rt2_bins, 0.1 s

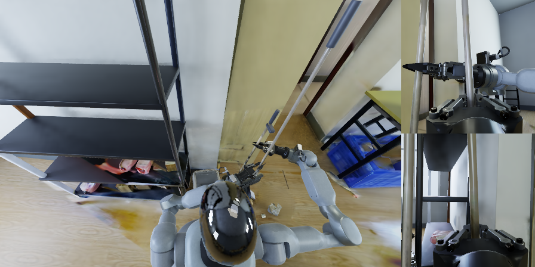R 485 -273 755, 34 94 8, 94 -34 4, 15. L 385 -318 696, 43 -88 20, -90 -44 -3, 13. Camera -49 64 1491, 65 -2 -76, -3 -100 -1

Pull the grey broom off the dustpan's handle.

0 134 127 130 130 128 127 255 127 127 126 128 129 127 255
